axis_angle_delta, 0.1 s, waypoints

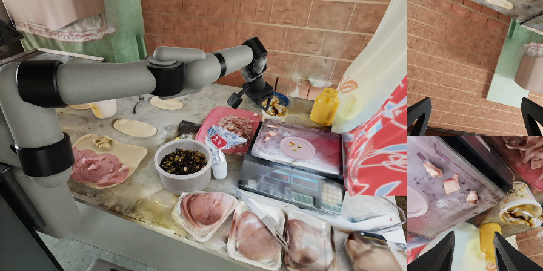R 512 -531 225, 30 -30 -91, 74 67 2, 38. L 273 257 444, 94 5 -35, -16 94 -29, 89. Camera -285 -588 681, 75 26 -61, 33 -94 0

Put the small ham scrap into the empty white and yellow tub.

right position: -0.4 -0.4 -0.1; rotation: -0.45 0.85 -0.26 1.6; gripper: 4.0
